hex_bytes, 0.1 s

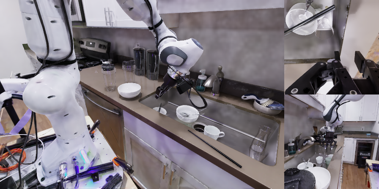R 91 379 699, -39 87 30, -67 -5 -74, 32. Camera 480, -1 47 88, 100 1 0

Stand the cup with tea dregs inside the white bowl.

8A57C57C07FE836836A38
